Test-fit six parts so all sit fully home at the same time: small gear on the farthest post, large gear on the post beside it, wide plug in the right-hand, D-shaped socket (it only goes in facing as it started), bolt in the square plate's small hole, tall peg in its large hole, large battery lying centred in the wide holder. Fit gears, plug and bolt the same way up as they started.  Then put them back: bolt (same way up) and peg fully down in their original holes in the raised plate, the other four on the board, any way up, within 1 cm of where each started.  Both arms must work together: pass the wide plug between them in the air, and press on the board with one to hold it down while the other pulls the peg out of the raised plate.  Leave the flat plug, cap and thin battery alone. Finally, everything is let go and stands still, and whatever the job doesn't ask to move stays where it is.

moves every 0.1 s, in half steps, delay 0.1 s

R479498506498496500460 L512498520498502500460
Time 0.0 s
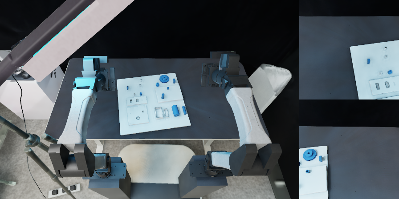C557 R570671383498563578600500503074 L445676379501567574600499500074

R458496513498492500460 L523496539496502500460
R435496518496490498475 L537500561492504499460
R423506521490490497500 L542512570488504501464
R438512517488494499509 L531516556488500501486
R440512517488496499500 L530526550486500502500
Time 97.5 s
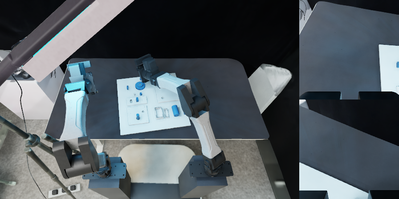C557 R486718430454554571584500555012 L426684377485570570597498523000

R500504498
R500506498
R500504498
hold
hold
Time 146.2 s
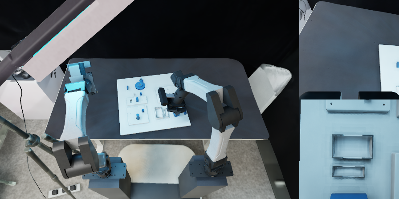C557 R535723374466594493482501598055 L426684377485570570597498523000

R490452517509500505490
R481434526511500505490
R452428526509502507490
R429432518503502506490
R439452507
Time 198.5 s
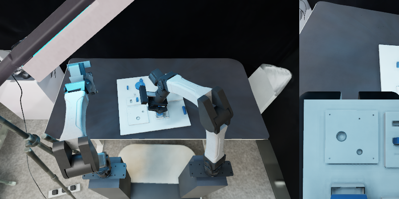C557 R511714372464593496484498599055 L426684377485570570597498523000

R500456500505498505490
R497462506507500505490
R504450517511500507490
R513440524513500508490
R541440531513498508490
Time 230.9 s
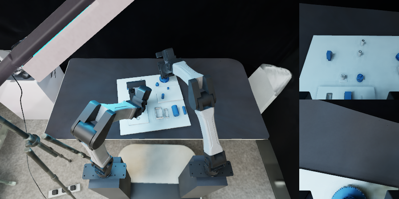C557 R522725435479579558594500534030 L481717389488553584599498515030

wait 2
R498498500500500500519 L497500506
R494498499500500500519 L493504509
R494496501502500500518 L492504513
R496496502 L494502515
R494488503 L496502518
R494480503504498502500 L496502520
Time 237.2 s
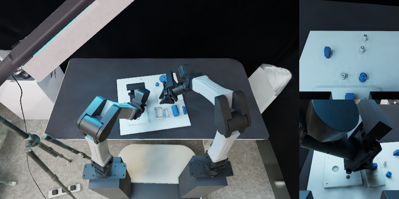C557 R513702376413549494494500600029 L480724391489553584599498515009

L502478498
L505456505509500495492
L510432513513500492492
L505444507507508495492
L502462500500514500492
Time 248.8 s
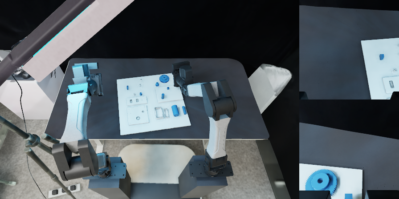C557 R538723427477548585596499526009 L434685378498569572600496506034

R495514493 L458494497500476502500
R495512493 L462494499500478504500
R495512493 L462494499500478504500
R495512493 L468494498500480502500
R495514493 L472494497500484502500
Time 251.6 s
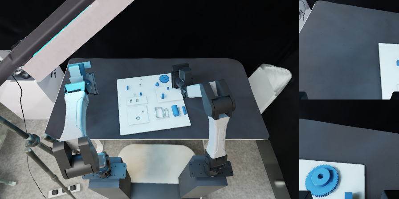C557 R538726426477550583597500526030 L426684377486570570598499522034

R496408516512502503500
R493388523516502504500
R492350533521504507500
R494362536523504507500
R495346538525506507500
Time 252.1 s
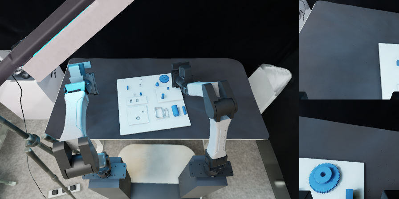C557 R538721425478553582597501526030 L426684377486570570598499522034

R507334523519510506500
R508356519518508504500
R514332518523510507500
R529338491514512504500
R545342463508514503500
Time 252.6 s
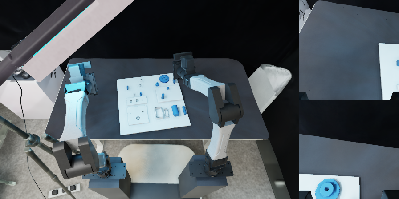C557 R539705425481553583598501522030 L426684377486570570598499522034

R537362480514510504500
R539384478516510504500
R551416464506512503500
R563432445498512500500
R566444435498512500500
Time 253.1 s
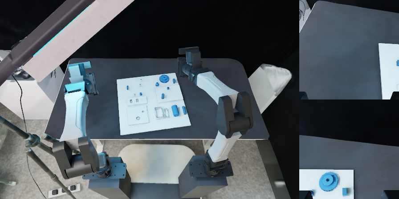C557 R544692416485557581598502518030 L426684377486570570598499522034

R565456431500512500500
R563470427498512500500
R546472451500508500500
R546470453500508500500
R551472444500508500500
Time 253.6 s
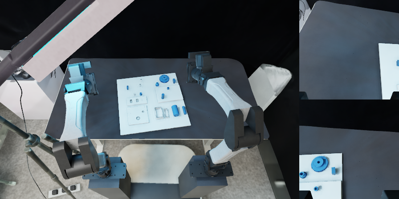C557 R554689403490562578599501511030 L426684377486570570598499522034

R558474435500508500500
R556468436502508498500
R547470443502506498500
R540474448500504498500
R533476464
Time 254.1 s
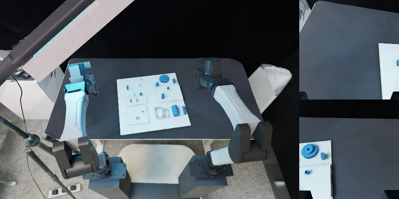C557 R563689390496567575600501504030 L426684377486570570598499522034

R526482469502500498500
R520484470500500500500
R518486470
R517482476502500500500
R517482476
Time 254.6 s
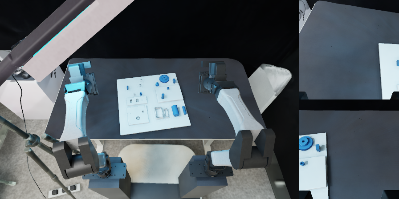C557 R567690385498570572600501502030 L426684377486570570598499522034

R515482478502498498500
R515482478500498498500
R515482480
R514480486
R511476489506500501500
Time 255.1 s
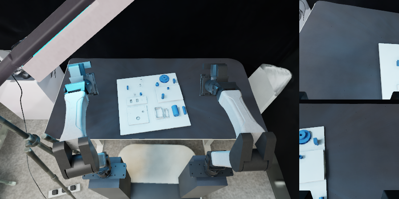C557 R568691381498572569600500502030 L426684377486570570598499522034

R509478491
R509478493
R509478495506498499500
R509478495506498499500
R504480497506498499500
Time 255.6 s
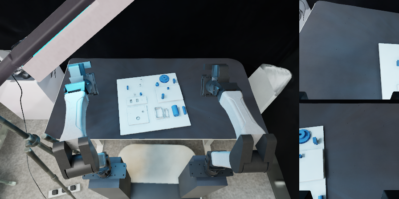C557 R569690380498572569600500502030 L426684377486570570598499522034

R502486498
R502492500
R502496502
R500496502
R500496502
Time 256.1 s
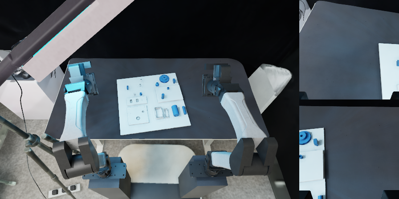C557 R569689380498571571600500503030 L426684377486570570598499522034

R500496502
R500496502
R500496502
R500496502
R500496502
R500496502
R500496502
R500496502
R500496502
R500496502
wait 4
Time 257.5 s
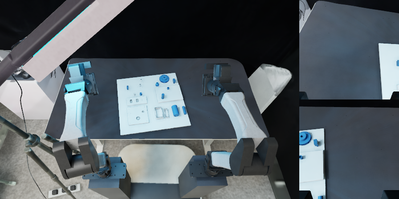C557 R569688380498570571600500503030 L426684377486570570598499522034

hold
hold
hold
hold
hold
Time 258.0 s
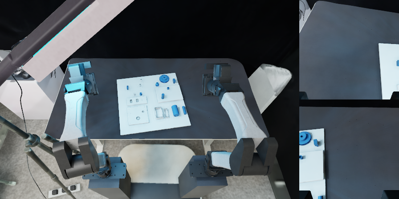C557 R569688380498570571600500503030 L426684377486570570598499522034

done
